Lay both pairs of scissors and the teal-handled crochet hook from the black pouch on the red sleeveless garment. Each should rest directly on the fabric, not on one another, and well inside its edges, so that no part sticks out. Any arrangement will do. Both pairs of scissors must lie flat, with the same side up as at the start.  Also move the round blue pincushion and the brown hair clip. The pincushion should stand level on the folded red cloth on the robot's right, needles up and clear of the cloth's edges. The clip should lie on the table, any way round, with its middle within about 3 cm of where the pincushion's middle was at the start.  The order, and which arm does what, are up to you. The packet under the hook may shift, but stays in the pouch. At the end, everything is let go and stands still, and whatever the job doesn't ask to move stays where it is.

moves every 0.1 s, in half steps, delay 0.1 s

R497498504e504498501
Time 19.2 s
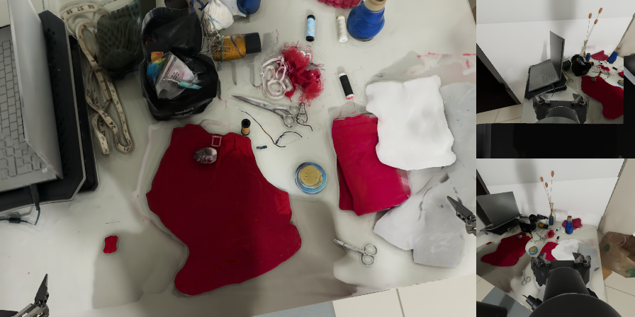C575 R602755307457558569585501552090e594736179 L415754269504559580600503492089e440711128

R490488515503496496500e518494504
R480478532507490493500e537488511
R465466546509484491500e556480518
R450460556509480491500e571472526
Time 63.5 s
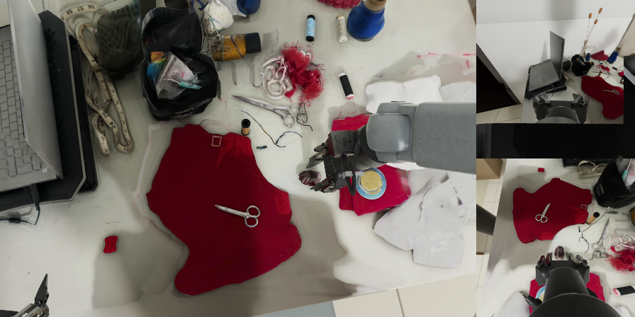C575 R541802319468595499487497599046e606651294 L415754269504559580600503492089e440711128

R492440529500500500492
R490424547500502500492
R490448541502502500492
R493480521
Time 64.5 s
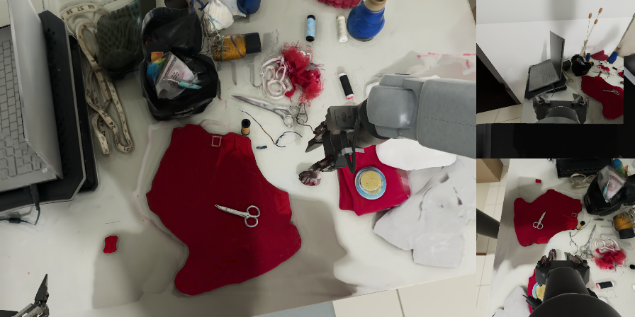C575 R539789325468595499488497599037e607644292 L415754269504559580600503492089e440711128

R462500618505548509500e503550510
R461498636502558512500e505562511
R475498620500556512500e505560509
R490500575499538510500e506542503
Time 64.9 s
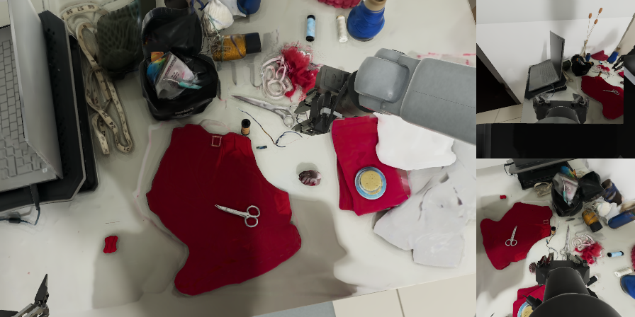C575 R531788349464592513523495597037e607653294 L415754269504559580600503492089e440711128

R498504528497516504500e504520501
R503504506
hold
hold
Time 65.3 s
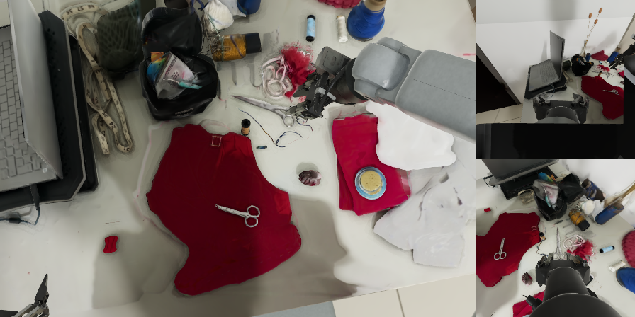C575 R530788355463592516535497594037e607658294 L415754269504559580600503492089e440711128

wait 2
R490504503500500500493
R479508507502500500493
R473512508502498500495
R475512507
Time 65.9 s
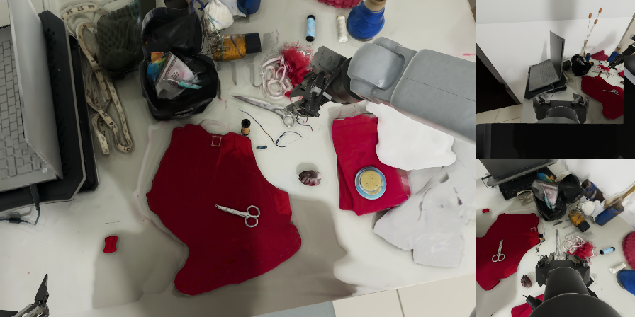C575 R528790356463591517535497594032e606658295 L415754269504559580600503492089e440711128

R477516505
R479520505
R483522504500498502500
R485520504
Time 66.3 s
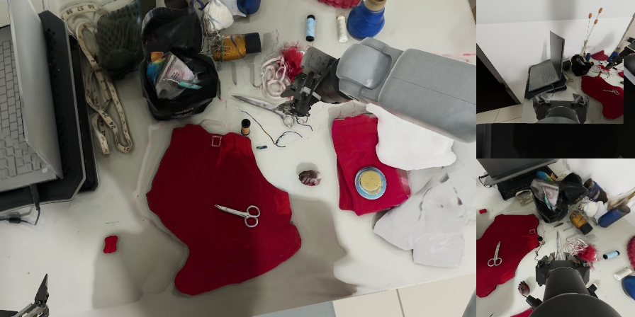C575 R524793357463591517534497594031e602661298 L415754269504559580600503492089e440711128

R487520504
R488514502
R490514503
R492514503
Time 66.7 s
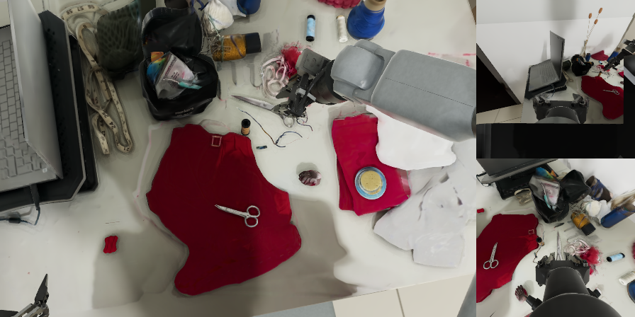C575 R522796358462591516534497594031e600664299 L415754269504559580600503492089e440711128

R494514501
R494512501
R494512501
R494510501
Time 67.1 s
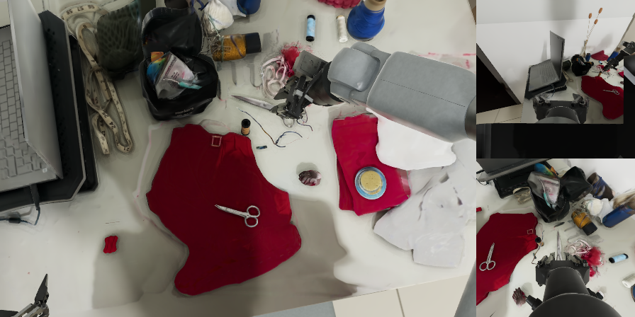C575 R521799358462591516534497594031e598665300 L415754269504559580600503492089e440711128

R496510501
R495508503
R496506501
R494506501
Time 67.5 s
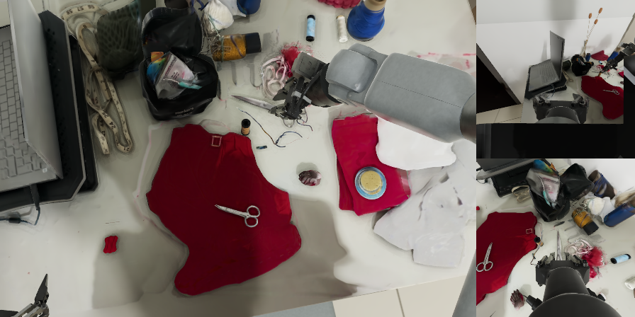C575 R521801358462591516534497594031e597667300 L415754269504559580600503492089e440711128

R496506501
R496508501
R496510501
R494510501
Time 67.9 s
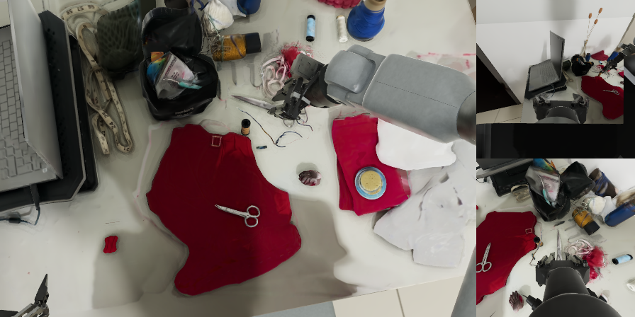C575 R521802358462591516534497594031e596668301 L415754269504559580600503492089e440711128

R496506501
R496504501
R498504502
R498506500
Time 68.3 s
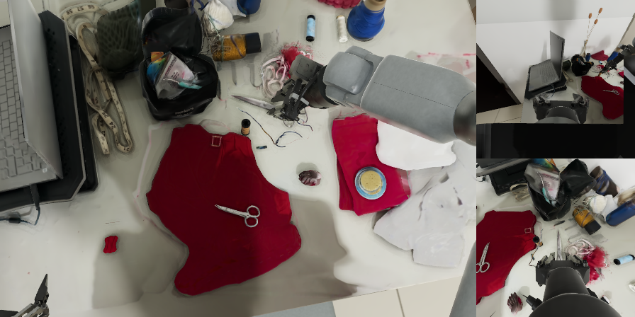C575 R520804359462591516534497594031e596669301 L415754269504559580600503492089e440711128

R498504500
hold
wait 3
R500502500500498498495
R500504500500496498495
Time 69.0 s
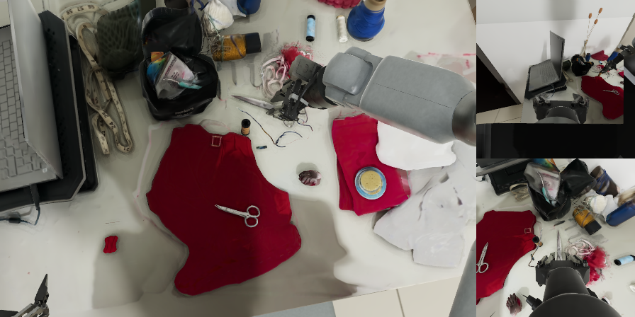C575 R520804359462591517534497594030e595669301 L415754269504559580600503492089e440711128

R500504498498498498476
R502504498498500498478
R503504496500500500482
R503504496500498500483
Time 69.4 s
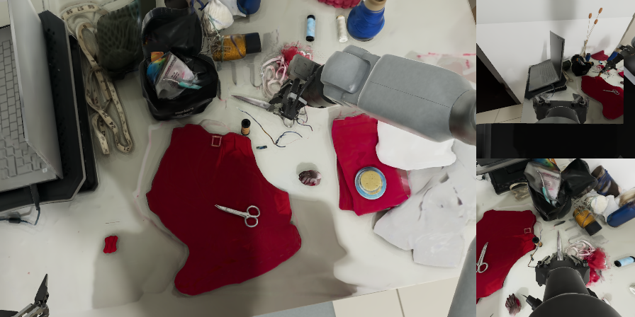C575 R520804359463591516533497594018e594669301 L415754269504559580600503492089e440711128

R503504496498498500483
R505504497498500498483
R504504499
R504490499
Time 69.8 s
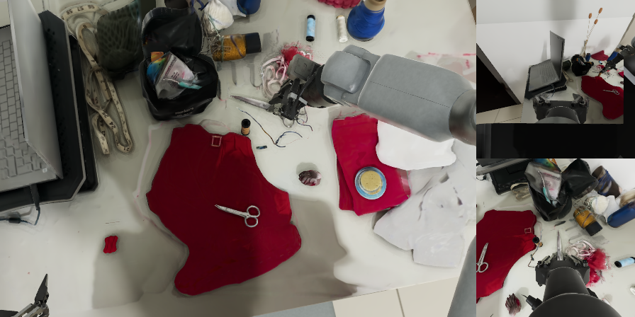C575 R520804359462591516532497595018e595669301 L415754269504559580600503492089e440711128

R504476499
R500448502
R497428508
R497406510
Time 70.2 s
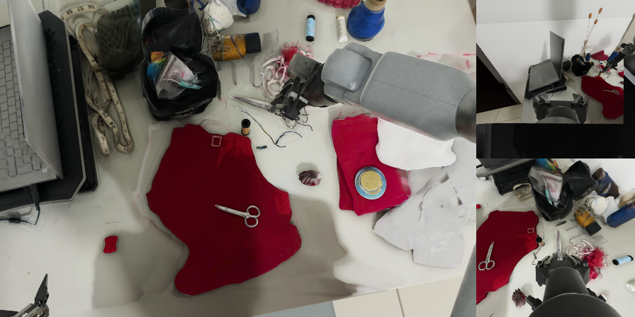C575 R521801357464592515532498595018e596666301 L415754269504559580600503492089e440711128

R497396510
R496388512
R496388512
R494388511
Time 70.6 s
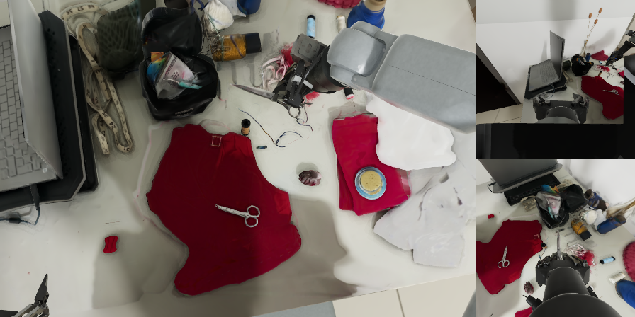C575 R521781357464592514532498595018e601654297 L415754269504559580600503492089e440711128

R494388511
R495428509e504452484
R495468509e497470494
R499494504
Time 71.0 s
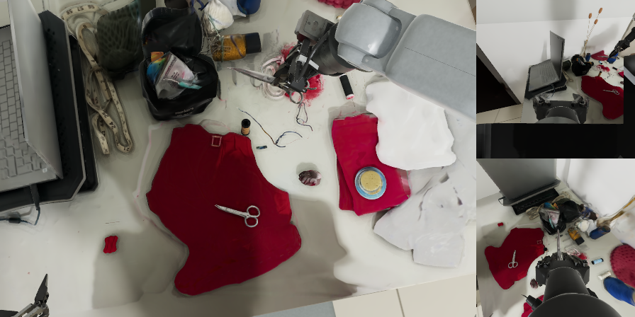C575 R520765358463592515533497594018e604645293 L415754269504559580600503492089e440711128

R495492503
R495492505
R495492505
R497494504
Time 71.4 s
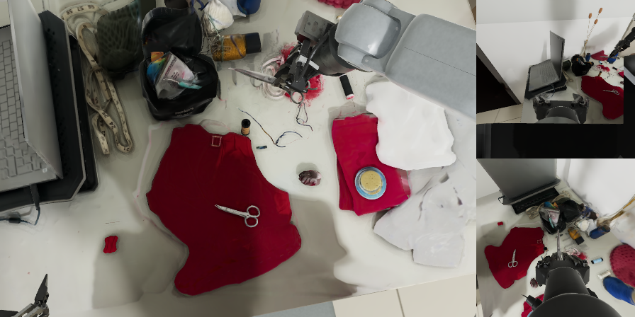C575 R520765358464592515532497595018e604644294 L415754269504559580600503492089e440711128

R497494504
R498496502
hold
hold
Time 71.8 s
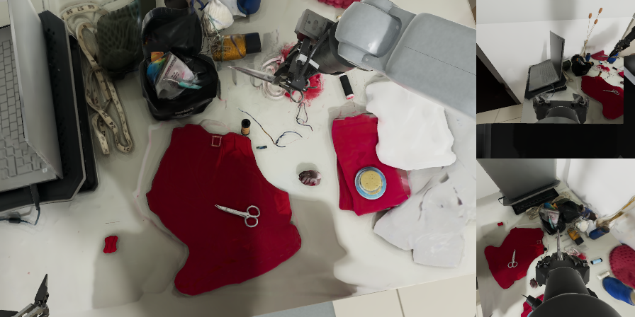C575 R520764359463592516532497595018e604644294 L415754269504559580600503492089e440711128

hold
R494502499e500502500
R479508493501500504490e495504503
R460518482503500506490e491506507
R444528466503498506490e484510512
R426534453503498506490e477514517
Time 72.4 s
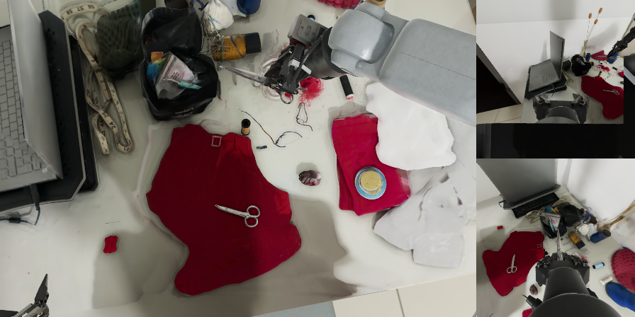C575 R514766358460590518533496594018e602645295 L415754269504559580600503492089e440711128

R413536442505500509490e471516520
R407538429503502510490e467518522
R412542417501506510490e465522521
R416542408499508510490e461526523
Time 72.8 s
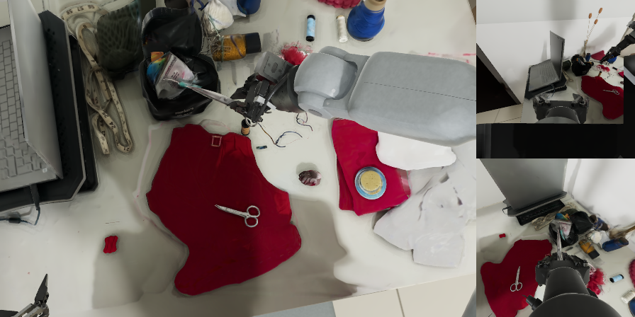C575 R497771348454586524537494593018e597648298 L415754269504559580600503492089e440711128

R425544397497510510490e459528523
R440544393495514505490e457530522
R457546385492516501490e457532520
R472544381490518499490e457534518
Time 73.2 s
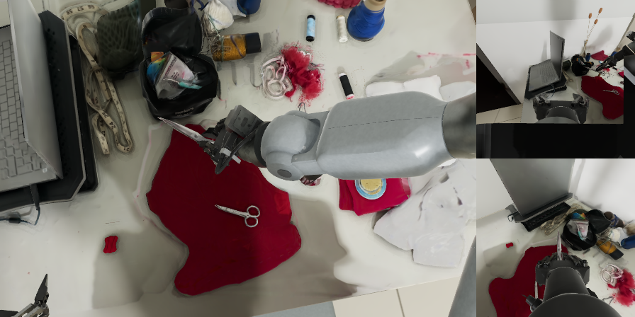C575 R483779331452583529548497588018e589653302 L415754269504559580600503492089e440711128

R490542382491518495490e459534517
R506540384491518493490e460532515
R517536389489516490490e462530511
R528532397490514486490e466528510
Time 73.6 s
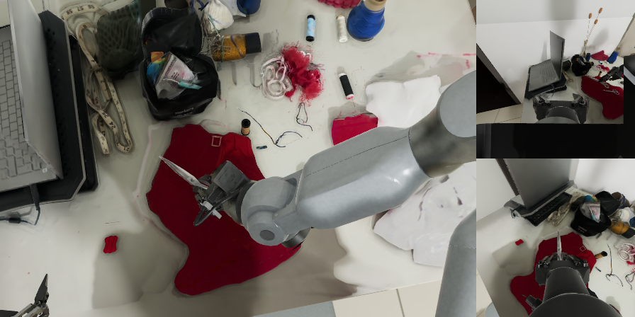C575 R483786310460586532561499579018e581659305 L415754269504559580600503492089e440711128

R530524411492512487490e471526506
R529518423493508489490e477522505
R524512443495506491490e483516504
R515508462495502495490e490510503
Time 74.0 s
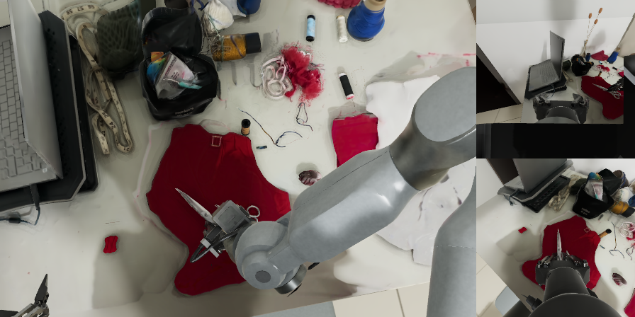C575 R489791295471591531568497573018e576664307 L415754269504559580600503492089e440711128

R504504482e496504501
R503502494
hold
hold
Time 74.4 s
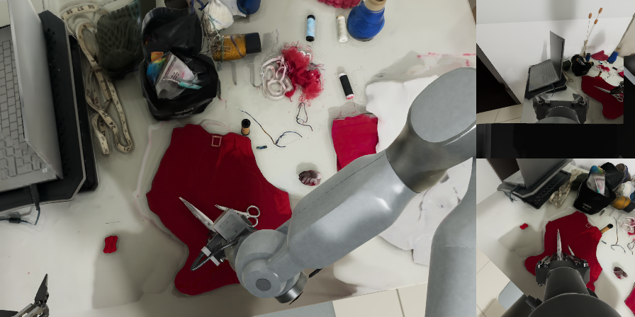C575 R490791292472591529569497573018e575665307 L415754269504559580600503492089e440711128

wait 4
R500512498
R500524498
R502530498500502498490
R502528498
R500526498
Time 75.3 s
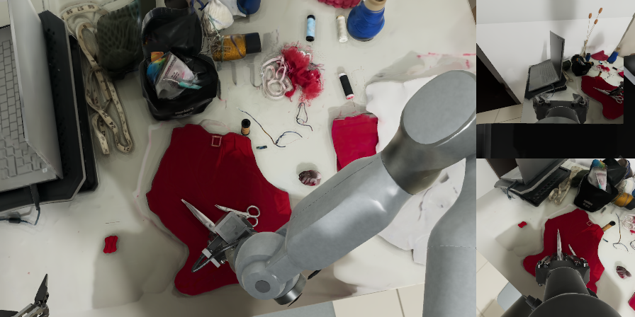C575 R491795292473592530569497572018e574667307 L415754269504559580600503492089e440711128

R500520500
R498516500
R498508500500500500516
R500504500500498500516
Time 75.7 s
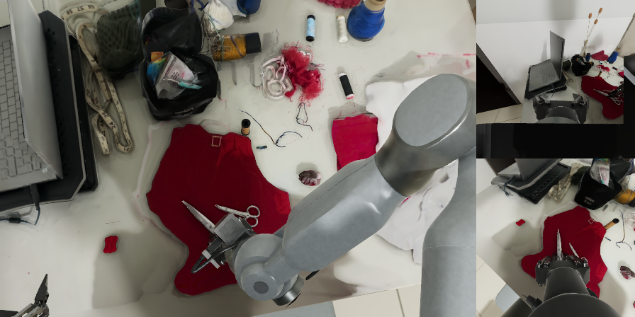C575 R491799292473592530569497572018e572670307 L415754269504559580600503492089e440711128

R500502500502498500514
hold
R500482502
R499464504e521480497
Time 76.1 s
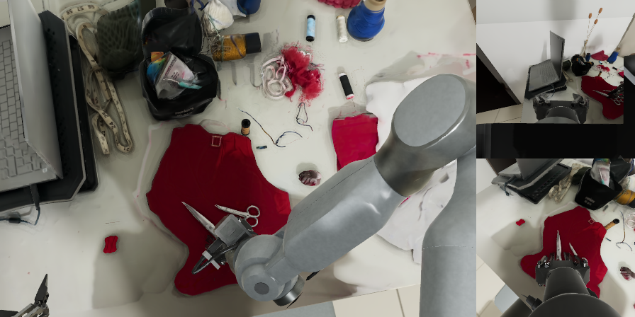C575 R491799291473592530569496572033e573669307 L415754269504559580600503492089e440711128

R498438530500500502490e535456495
R499426550500502502490
R498448546504502503493
R497478522
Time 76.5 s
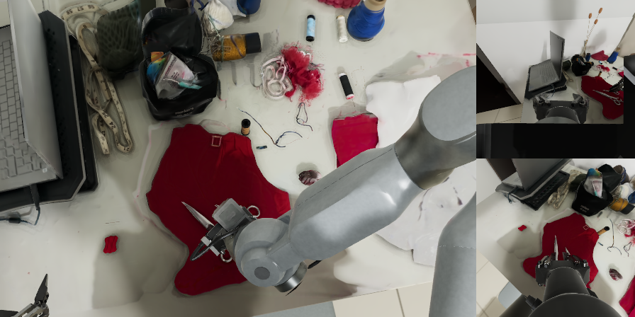C575 R491788296473592529569497573024e578662306 L415754269504559580600503492089e440711128

hold
hold
hold
R495500503e498500500
R484500516501498504500e498500500
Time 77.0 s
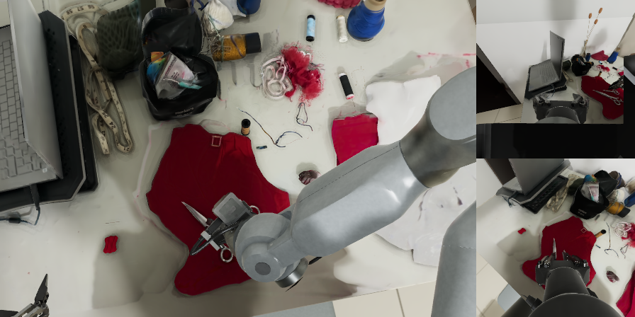C575 R490787298472591530569497572024e579660306 L415754269504559580600503492089e440711128

R467498534503498510500e500500500
R456496553504496515500e500498500
R446492569506492517500e502498500
R440486583507490519500e502498498
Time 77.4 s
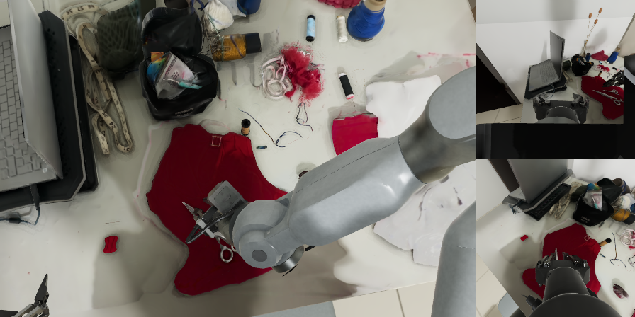C575 R484786302465589530567501575024e579660306 L415754269504559580600503492089e440711128

R439482593509490521500e504498499
R442476601511486522500e504498499
R449472604511482520500e504496499
R459470607514480518500e504496499
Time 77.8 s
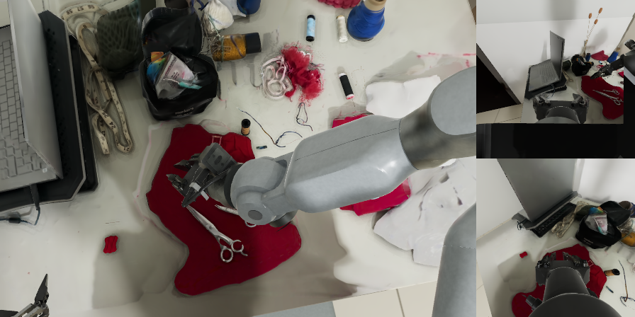C575 R468781321446579529556508583024e580659306 L415754269504559580600503492089e440711128

R471468605514478516500e504496499
R486468601513476512500e506496499
R501470597513476508500e506496499
R516474591512474504500e506496499
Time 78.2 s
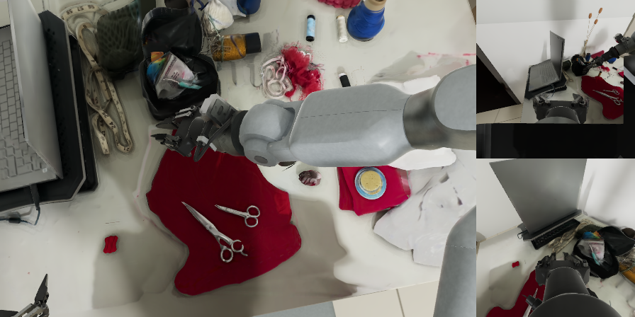C575 R462775339432570523537506593024e580659306 L415754269504559580600503492089e440711128

R531478581510474499500e504496499
R544482577511476495500e506494499
R553486568509478493500e504496499
R560488561505480491500e504496499
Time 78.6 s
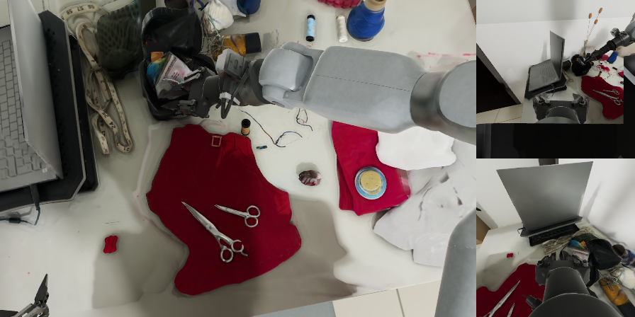C575 R468771352429570512517500599024e581658305 L415754269504559580600503492089e440711128

R565490553504482488500e504496499
R566492547504484488500e504498499
R561494539504488488500e504498499
R552494531501492490500e504498499
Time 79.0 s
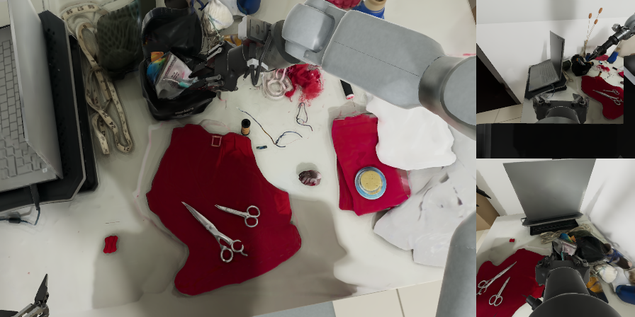C575 R481769360434575503502498600024e582657305 L415754269504559580600503492089e440711128

R539494522501494494500e502498500
R524496517e502500500
R511500510e500500500
R504500503
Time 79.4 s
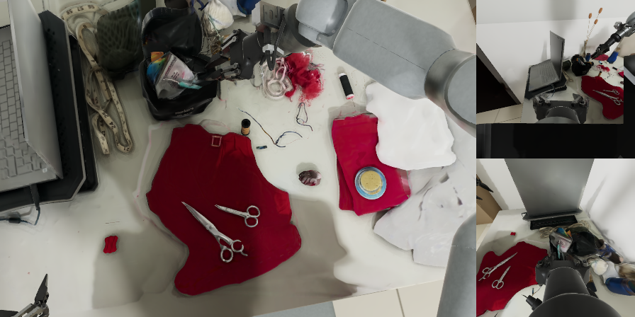C575 R488768363437577501499497600024e583657305 L415754269504559580600503492089e440711128

hold
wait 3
R492508501
R484516500500502498500
R476524497
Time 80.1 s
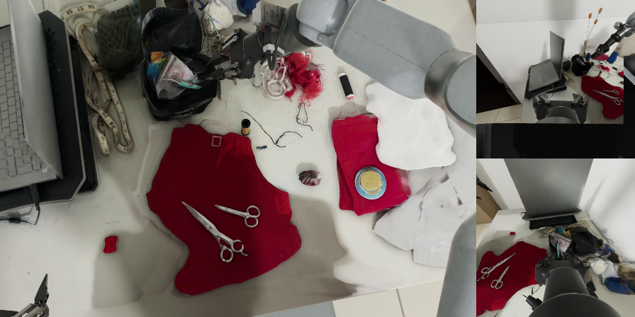C575 R488769364437578502499497600024e582657305 L415754269504559580600503492089e440711128

R476520495498502500500
R478522495498504500500
R478524497
R475524494500502500500
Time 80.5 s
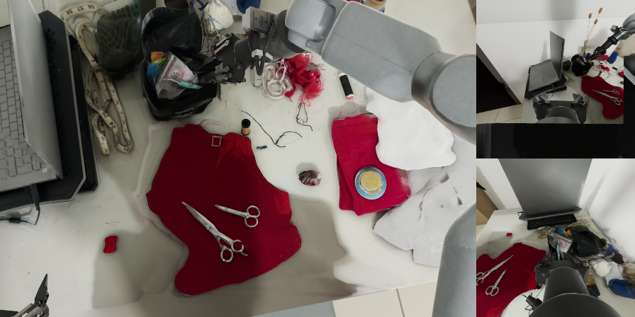C575 R484773364437578503502498600024e579660306 L415754269504559580600503492089e440711128

R476524497500504500500
R481518493
R480520495
R480522499
